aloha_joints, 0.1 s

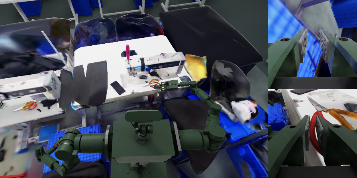R joints 157 -59 -1 42 -16 63 -106, 579 -184 42, 16 92 -37, 99 -17 0, 9. L joints -64 -72 36 -68 -91 78 27, 238 647 -246, 73 -37 -58, 43 -42 80, 20. Camera -188 42 1182, 55 -1 -83, -3 -100 -1
[-1.109, -1.256, 0.630, -1.183, -1.582, 1.358, 0.472, 0.24, 2.741, -1.036, -0.023, 0.733, -0.287, 1.091, -1.855, 0.11]

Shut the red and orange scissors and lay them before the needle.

[-1.109, -1.256, 0.630, -1.183, -1.582, 1.358, 0.472, 0.25, 2.655, -0.990, 0.092, 1.013, -0.421, 0.814, -1.739, 0.00]
